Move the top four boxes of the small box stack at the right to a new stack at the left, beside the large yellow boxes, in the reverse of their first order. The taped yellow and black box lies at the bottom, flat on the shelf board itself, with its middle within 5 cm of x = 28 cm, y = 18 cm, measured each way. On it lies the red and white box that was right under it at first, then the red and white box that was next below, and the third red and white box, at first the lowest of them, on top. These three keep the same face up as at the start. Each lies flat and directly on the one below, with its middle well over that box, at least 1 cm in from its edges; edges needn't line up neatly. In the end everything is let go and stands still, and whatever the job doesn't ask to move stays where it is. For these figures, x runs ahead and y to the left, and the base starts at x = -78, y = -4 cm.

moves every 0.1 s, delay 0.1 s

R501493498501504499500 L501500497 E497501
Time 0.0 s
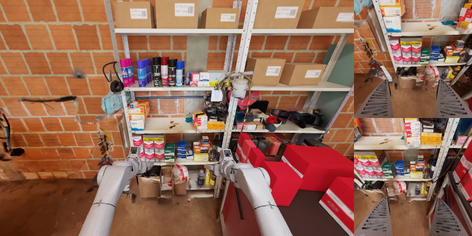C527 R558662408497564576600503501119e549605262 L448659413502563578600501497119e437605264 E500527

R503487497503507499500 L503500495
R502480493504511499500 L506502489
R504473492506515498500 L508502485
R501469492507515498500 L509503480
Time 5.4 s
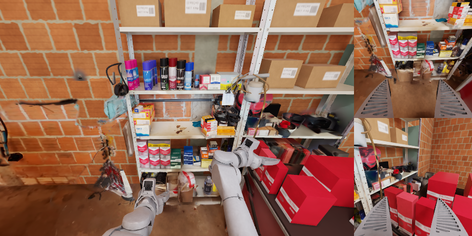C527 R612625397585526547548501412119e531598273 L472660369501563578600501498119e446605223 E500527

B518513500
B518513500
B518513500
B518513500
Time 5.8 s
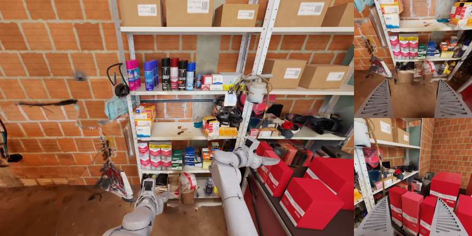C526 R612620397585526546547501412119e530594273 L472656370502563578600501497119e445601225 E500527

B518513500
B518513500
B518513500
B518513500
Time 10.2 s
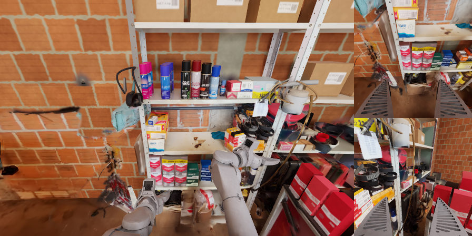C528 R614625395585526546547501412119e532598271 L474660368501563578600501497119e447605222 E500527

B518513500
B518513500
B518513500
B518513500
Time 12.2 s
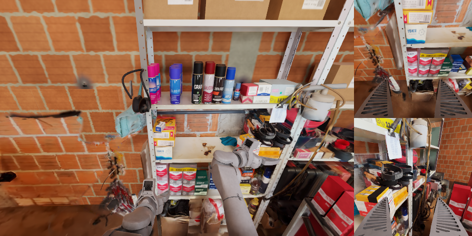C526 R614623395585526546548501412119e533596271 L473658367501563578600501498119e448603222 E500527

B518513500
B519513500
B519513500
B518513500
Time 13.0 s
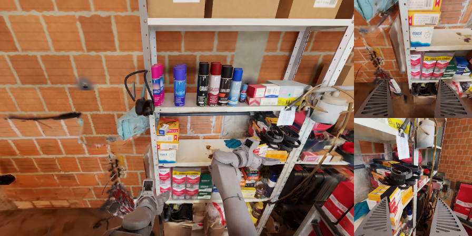C527 R613625394585526547548501412119e532599269 L473660366501563578600501498119e447606220 E500527

B518513500
B518513500
B518513500
B518513500
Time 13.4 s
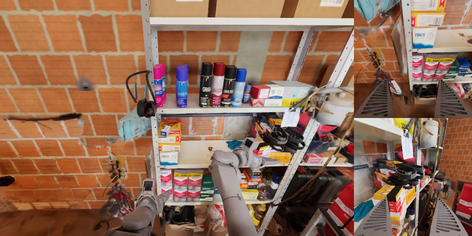C526 R615622395585526547548501412119e534596271 L474657367501563578600501498119e449603221 E500527

B518513500
B518512500
B518512500
B518513500
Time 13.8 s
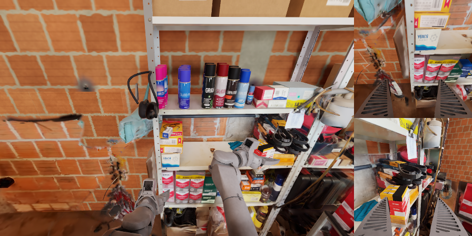C527 R610624397585526546547501412119e528597273 L470659369501563578600501497119e443604224 E500527

B518513500
B518513500
B518513500
B518513500
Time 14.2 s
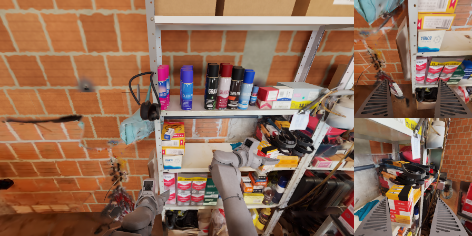C527 R613623395585526547548501412119e532596270 L473658366501563578600501498119e447603221 E500527

B518513500
B518513500
B518513500
B518513500
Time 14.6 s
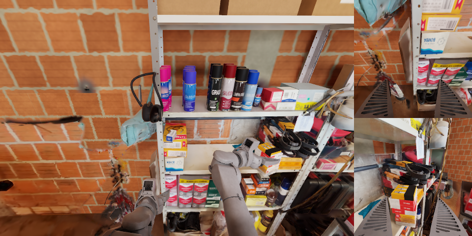C527 R611620394585526546547501412119e529594270 L471656367501563578600501497119e444601222 E500527

B518513500
B518513500
B518513500
B518513500
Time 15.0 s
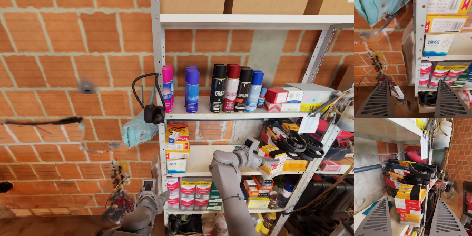C527 R615622395585526547548501412119e534595271 L474657367501563578600501498119e449602222 E500527

B518513500
B518513500
B518513500
B514510500
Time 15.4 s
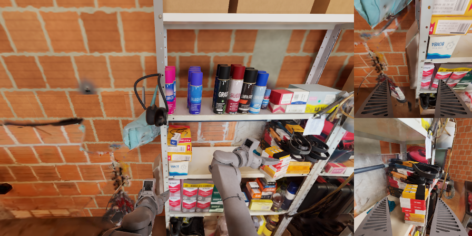C527 R613622394585526545547501411119e530595270 L472657368502563578600501496119e444603223 E500527

B510507500
B507504500
hold
hold
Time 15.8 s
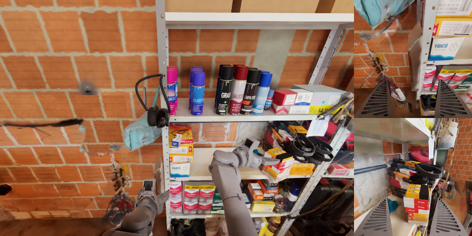C527 R615624391586526545546501411119e531597268 L474659366503563578600501496119e445604221 E500527

hold
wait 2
R506503500500501500489
R511505501500502500489
R521509503500503500500
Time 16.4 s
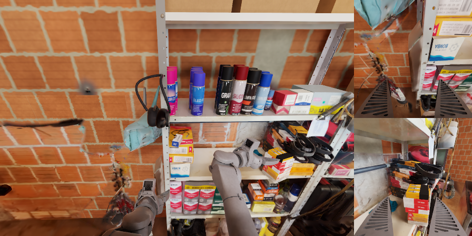C527 R617625391586526543545501411107e532597270 L474659366503563578600501496119e445604221 E500527

R527512504500505500500
R526510506500504500500e506494520
R522506508
R516504511
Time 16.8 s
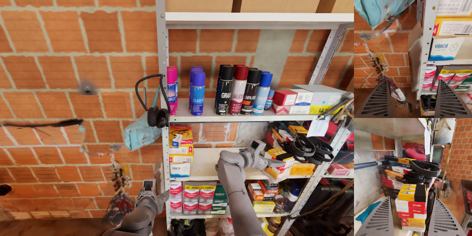C527 R627629392588526539540500408107e535596276 L474659366503563578600501496119e445604221 E500527

R517504512
R515503509
R512502506
R510502503e500496507
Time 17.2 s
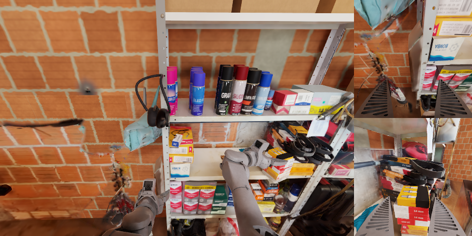C527 R633631395588526539540500408107e538595280 L474659366503563578600501496119e445604221 E500527

R509502502e499496506
R502501503
hold
hold
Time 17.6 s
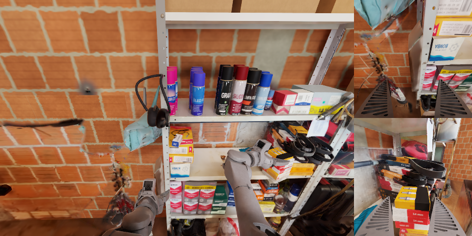C527 R635631395588526539540500408107e538594281 L474659366503563578600501496119e445604221 E500527

hold
hold
R500500500500500500463
R500500500500501500463
R500500500500500500481
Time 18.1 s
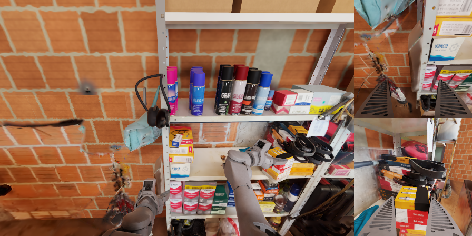C527 R635631396588526539540501408086e538594281 L474659366503563578600501496119e445604221 E500527

R500500500500500500484
R500501499500500500485
R499502499500500500485
R497497499
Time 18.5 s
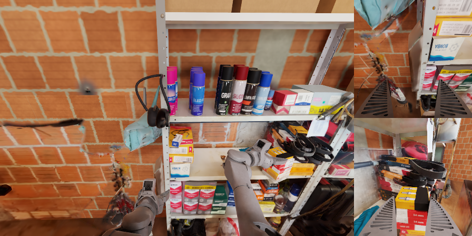C527 R635631396588526539540501408086e538594281 L474659366503563578600501496119e445604221 E500527

R495493499
R494490499
R494491498
R496495498
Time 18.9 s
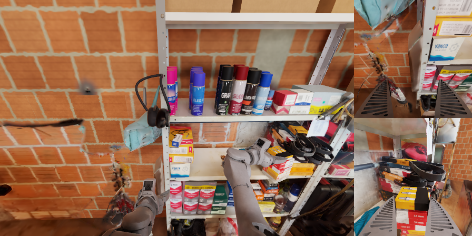C527 R634628395588526539540501408086e537594281 L474659366503563578600501496119e445604221 E500527

R498498499
hold
hold
R492499501500498499490
R485498503500496499490
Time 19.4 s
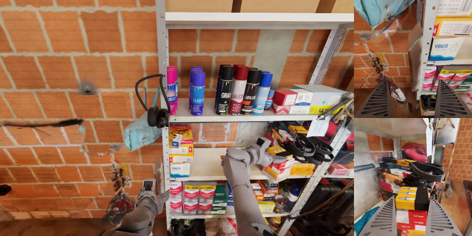C527 R632627395588525540541501409086e535595278 L474659366503563578600501496119e445604221 E500527

R471500505499491500490
R460499508499487500490
R452504506499485500490
R448507506499484500490
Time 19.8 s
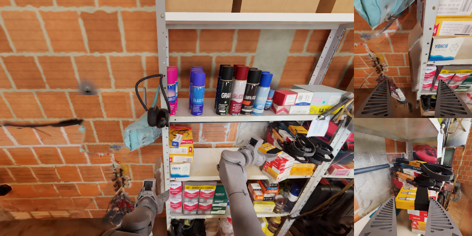C527 R614626400579525556558501419086e534598268 L474659366503563578600501496119e445604221 E500527

R452513504499483500490e508515463
R458515502500483500490e517517463
R466519500499483499490
R465521501499482499490
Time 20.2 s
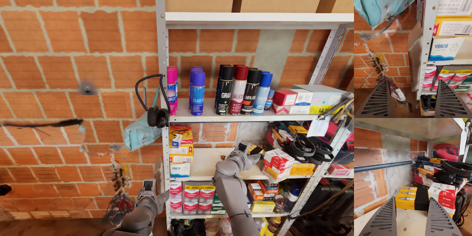C527 R598631402564525572574501433086e536602256 L474659366503563578600501496119e445604221 E500527

R464524500500482500490
R464524500500482500490e526510473
R464522500500482500490e527509477
R467520501501482499490
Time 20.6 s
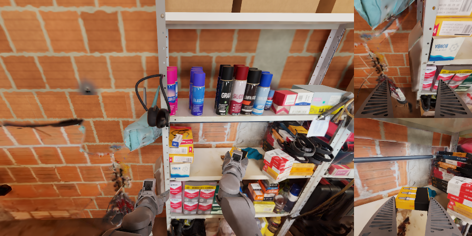C527 R582640403543526587589501455086e544606246 L474659366503563578600501496119e445604221 E500527

R465521501501482499490
R464523501500482500490
R464523501500483500490
R465522501501483500490
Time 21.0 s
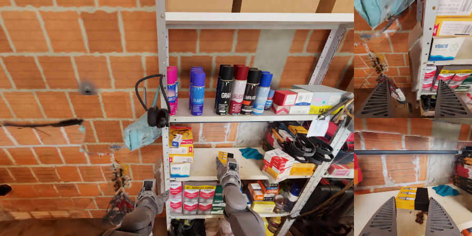C527 R567649404519525595598501480085e552607241 L474659366503563578600501496119e445604221 E500527

R464522501501482500490
R465520502501482499490
R466517504501483500490
R468517504501484500490
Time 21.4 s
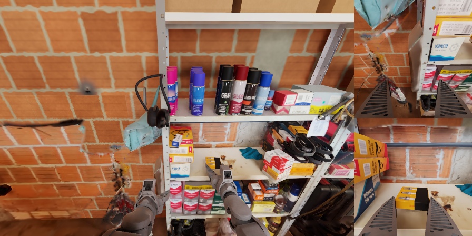C527 R552659405494525597600501506085e557608242 L474659366503563578600501496119e445604221 E500527

R475515504501491500490
R482513504
R488509503
R496506503
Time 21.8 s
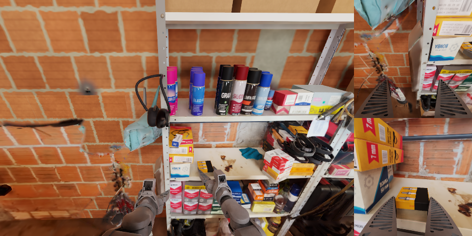C527 R544667405487525596599501514085e558608247 L474659366503563578600501496119e445604221 E500527

R500505502
R500504502
R499503501
R499503500
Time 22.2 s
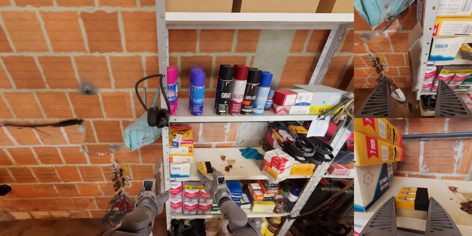C527 R544667406487524596599501513085e557608249 L474659366503563578600501496119e445604221 E500527

R499503500
R499502500
R499502499
R499503499
R499503499
R499503499
R499502499
R499502499499499500520
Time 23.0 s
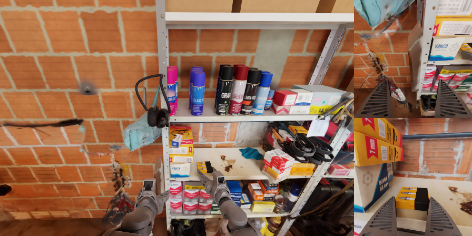C527 R544668406487524596599500514088e557608249 L474659366503563578600501496119e445604221 E500527

R499502499499499500520
R500500492500500500514
R500496486
R506492474500500500516
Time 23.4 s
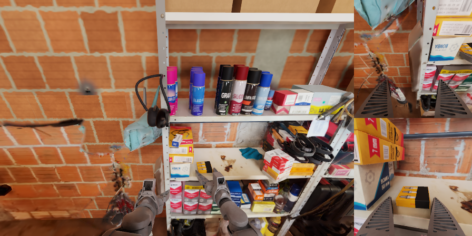C527 R543667402486524596599501514107e558608243 L474659366503563578600501496119e445604221 E500527

R511489465500500500516
R526488472499509500508
R537487481498518500500
R539484491499520501500
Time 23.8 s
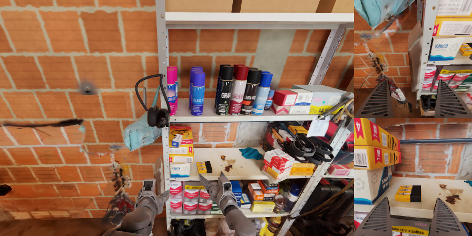C527 R554661393501525597600501498118e557607233 L474659366503563578600501496119e445604221 E500527

R540484497499519501500
R541483500499518500500
R541482501499518500500
R541482501499518501500
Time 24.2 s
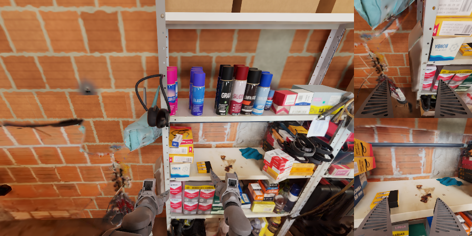C527 R570655392527527593596501472118e550606232 L474659366503563578600501496119e445604221 E500527

R540480502500517501500
R541479502500518500500
R542479502500518500500
R541479503500518501500
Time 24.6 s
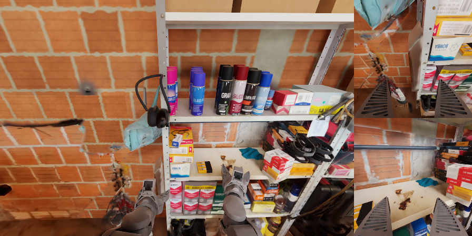C527 R587649391549528582586501449118e543605238 L474659366503563578600501496119e445604221 E500527

R541479503500518501500
R540479504500518501500
R541479503500518500500
R540479503500517500500
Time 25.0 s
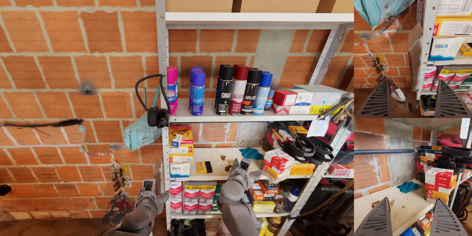C527 R602643391566529569572501430118e538604248 L474659366503563578600501496119e445604221 E500527

R540479504500517501500
R539479504500517501500
R537479504500517500500
R528483504500513500500
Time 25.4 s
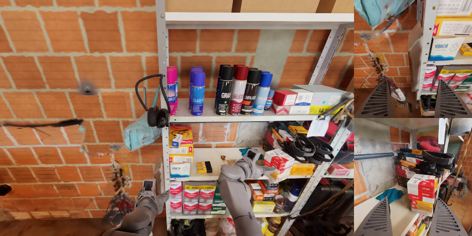C527 R618637390581531550552500415118e536601262 L474659366503563578600501496119e445604221 E500527

R519485504501509500500
R511490502501505500500
R505494501
R503496499
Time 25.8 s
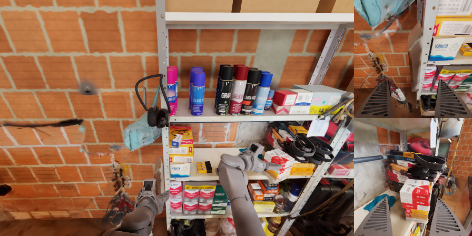C527 R622634392584531544546500411118e536598270 L474659366503563578600501496119e445604221 E500527

R503497499
R504497499
R504497499
R503497499
R502498500
hold
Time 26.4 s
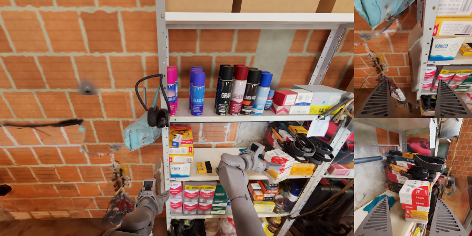C527 R622633392585531544546501411118e536598271 L474659366503563578600501496119e445604221 E500527

hold
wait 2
R505501502
R509503505
R513505509500501500500
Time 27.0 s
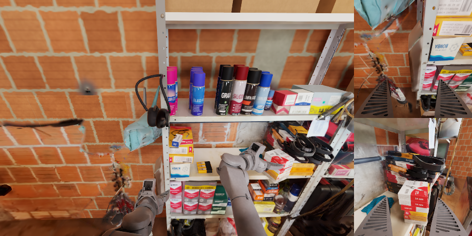C527 R625633392585530543545500411118e537598273 L474659366503563578600501496119e445604221 E500527

R515506511500502500500
R515505512e502491520
R515505511501502501500e501491520
R508505510
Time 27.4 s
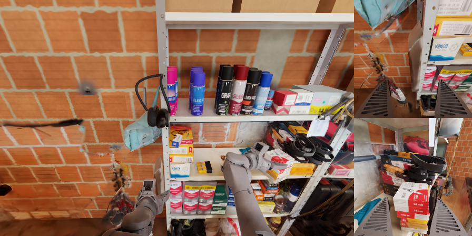C527 R632636395587530540542500409118e539596278 L474659366503563578600501496119e445604221 E500527

R507502508
R507503504
R506504503
R503503503
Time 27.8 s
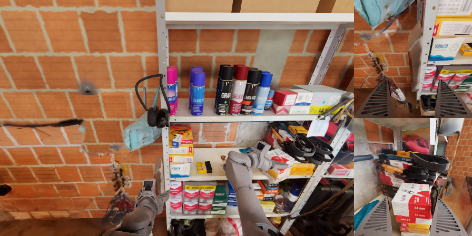C527 R636637396587530539541500409118e540595281 L474659366503563578600501496119e445604221 E500527

R500501502
R499501502
R499502502
R498503501
